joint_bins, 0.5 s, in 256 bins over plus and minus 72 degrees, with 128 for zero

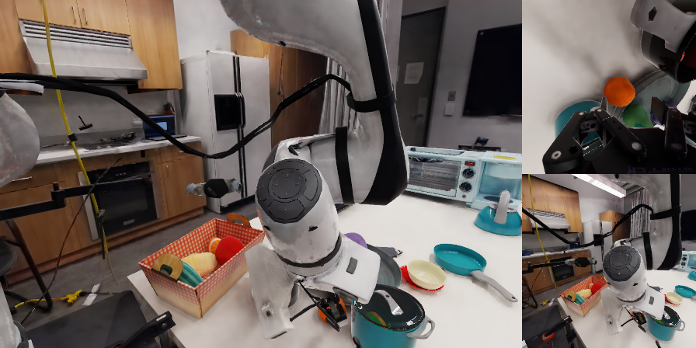R joints -43 24 31 -139 130 168 -116, 472 -64 69, 52 22 -82, 35 82 45, 68. Camera 117 -318 433, 60 75 -26, 78 -63 -3

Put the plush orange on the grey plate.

134 132 123 132 133 128 125 196
